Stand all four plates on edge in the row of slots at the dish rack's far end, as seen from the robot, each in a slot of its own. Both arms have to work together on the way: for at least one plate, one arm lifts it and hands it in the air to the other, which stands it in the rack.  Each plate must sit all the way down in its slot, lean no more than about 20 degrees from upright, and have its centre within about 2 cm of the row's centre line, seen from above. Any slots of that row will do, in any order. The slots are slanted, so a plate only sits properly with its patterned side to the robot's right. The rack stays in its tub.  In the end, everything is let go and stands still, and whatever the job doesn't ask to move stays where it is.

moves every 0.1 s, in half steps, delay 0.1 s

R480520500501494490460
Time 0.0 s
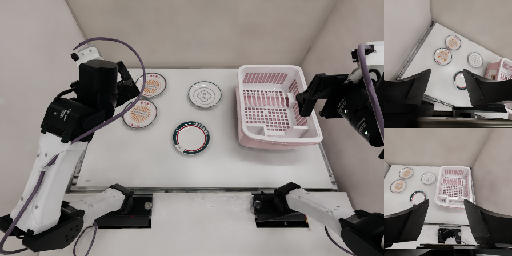C560 R578594331496537593600496506091 L440615350473549583589480541092

R460540500502488482460
R432572500506478466460
R425580504513480459474
R426582505523484455479
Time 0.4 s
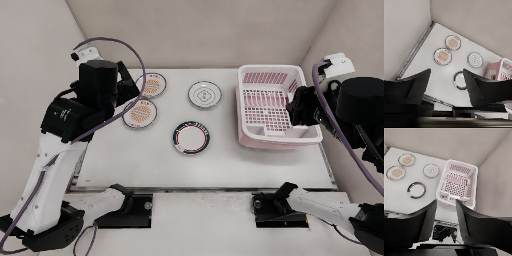C560 R567606331486544589596483524043 L440615350473549583589480541092

R428576510529486455490
R426578514529486455500
R421580514529482455500
R416582512527476456500
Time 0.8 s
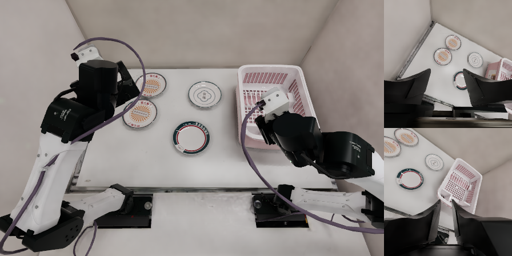C560 R552625330481544588582457539028 L440615350473549583589480541092

R409586511526472455500
R405590509524470453500
R402592509524468453500
R405596509521466453500
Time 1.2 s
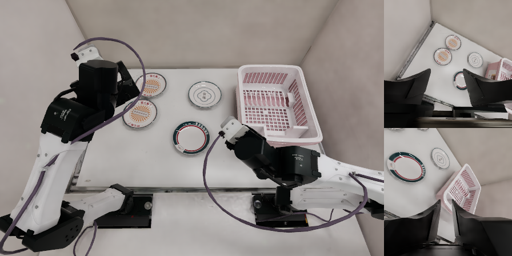C560 R538644329477544587558435548028 L440615350473549583589480541092

R407600511521464453500
R408602509520464455500
R407606508519460456500
R407610508517458458500
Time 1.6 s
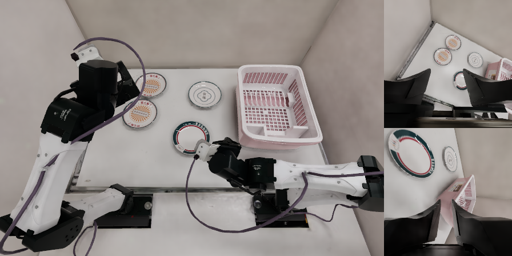C560 R526665330476547585526419552028 L440615350473549583589480541092

R408614509516456459500
R415612511514456460500
R418612511513456462500
R431590512511466477500
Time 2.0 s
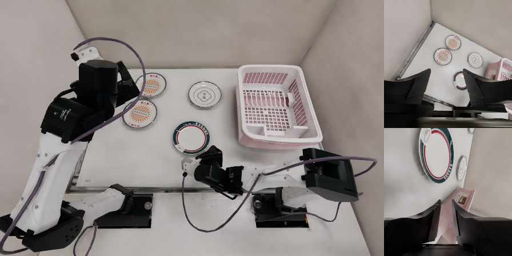C560 R516688331473552581491415552028 L440615350473549583589480541092

R441572514510476490500
R458530511510486504500
R469500508508492511500
R479482507507496513500
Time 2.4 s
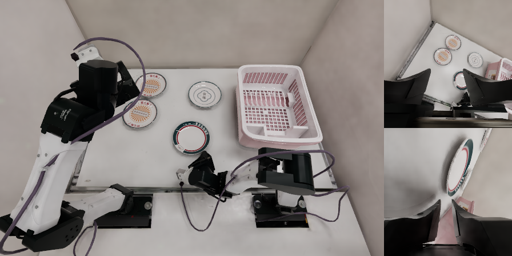C560 R509703331469554578474416548028 L440615350473549583589480541092

R487480507504500510500
R493486504503500506500
R496488504
R496488504
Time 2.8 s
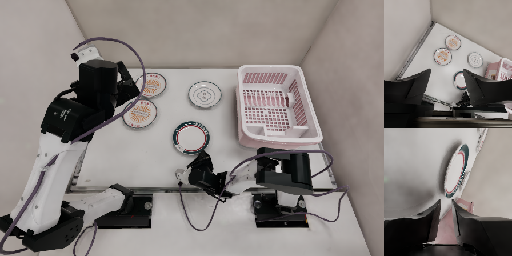C560 R507702331467552579476415546028 L440615350473549583589480541092

R497490503
R497490503
R499492504
R500492503
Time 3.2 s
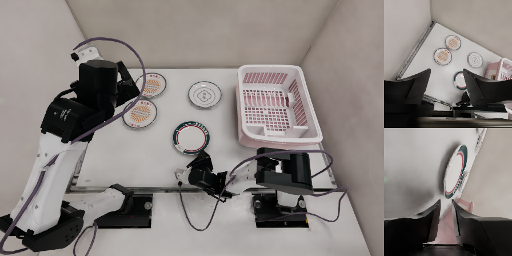C560 R507701331466551579476414546028 L440615350473549583589480541092

R500492503
R500492503
R500494503
hold
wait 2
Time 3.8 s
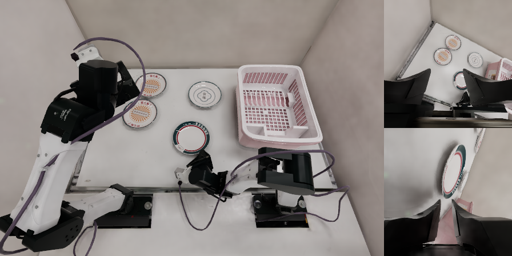C560 R507700332466551579477414546028 L440615350473549583589480541092

hold
R499508499
R499514499
R496522499
R497530497
R500538497
R500542497
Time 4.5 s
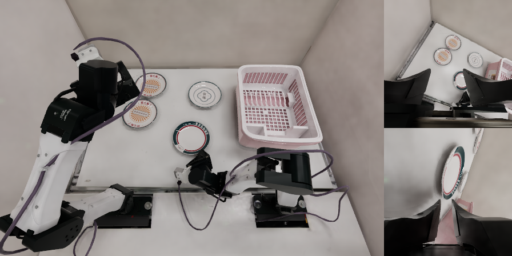C560 R506701332465550579479413545028 L440615350473549583589480541092

R497536506
R493532516
R489526525
R483520531
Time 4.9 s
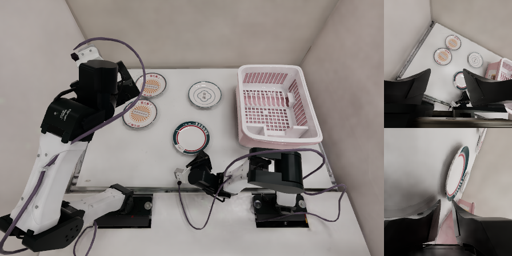C560 R506704333466550580478414545028 L440615350473549583589480541092

R476516532
R472514531
R473516530
R473518530497494497500
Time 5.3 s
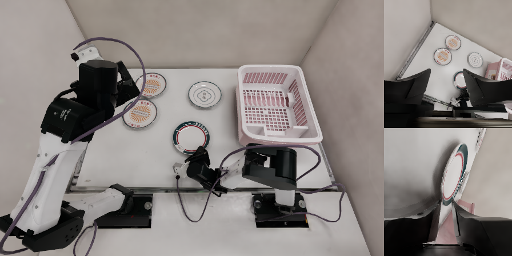C560 R505704339467549580480413545028 L440615350473549583589480541092

R479518518497494497500
R482518510497494497500
R486514500499496499472
R487512496499496499472
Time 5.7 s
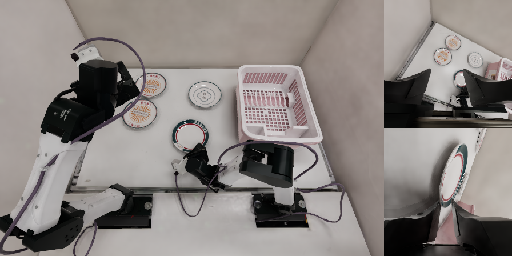C560 R503705342467550580479413545023 L440615350473549583589480541092

R489506494499496499481
R490500493
R490490493
R493478493
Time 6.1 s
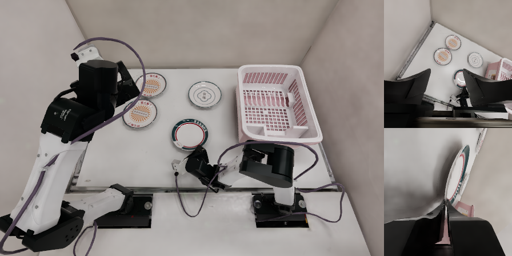C560 R503705342467550580478414545004 L440615350473549583589480541092

R492444494
R492412497
R487364499
R484332499
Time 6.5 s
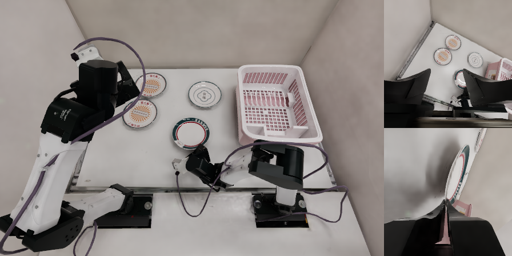C560 R504698342468551579476414546004 L440615350473549583589480541092

R484326496496504507496
R492334491490508510496
R504364490479518518496
R517388489469526525496
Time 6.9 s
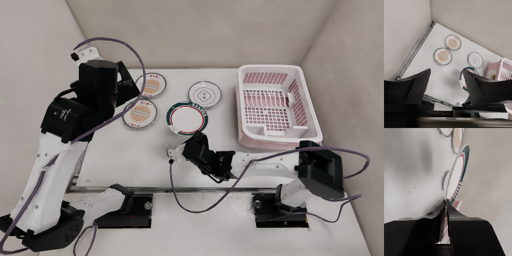C560 R501668343464547581487412545004 L440615350473549583589480541092

R537402497460532534496
R551404506459536541496
R572410522457538548496
R583414530459540549496
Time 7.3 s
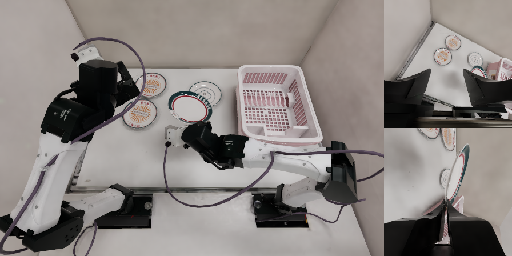C560 R504650344466552578508419558004 L440615350473549583589480541092

R589426536459538552496
R586434539457536554496
R587448543459534555496
R586456544460532556496
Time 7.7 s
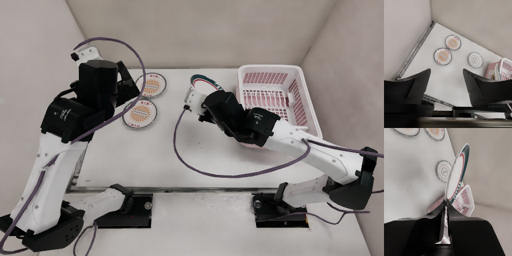C560 R520637354470557577540435564004 L440615350473549583589480541092

R583464544460530559496
R579466546462528561496
R575470550464526563496
R570474554464524563496
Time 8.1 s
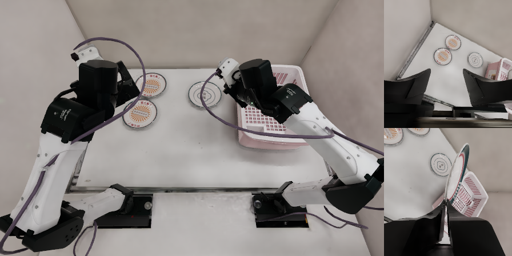C560 R539632364472562573568459561004 L440615350473549583589480541092

R565486560464524563496
R559498565464522563496
R553514571462522563496
R555522572463522565496
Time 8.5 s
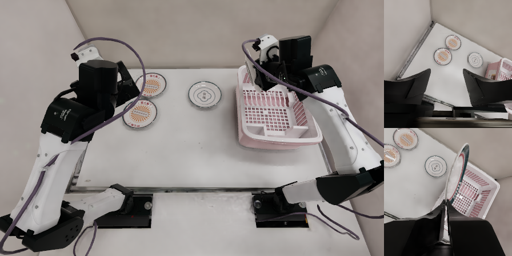C560 R557628374470564571587487548004 L440615350473549583589480541092

R551526577464522566496
R549532581467524566496
R532556584476516555496
R517580588481508544496
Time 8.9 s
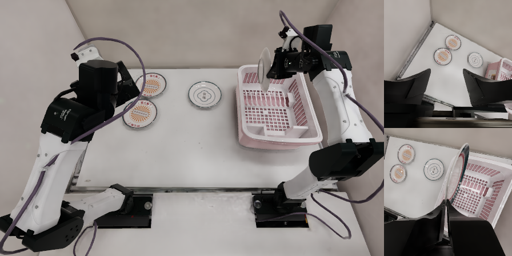C560 R571634386466567566594518530004 L440615350473549583589480541092

R480582568491498531496
R454578554498494521496
R453552532501494516496
R462522527506494511496
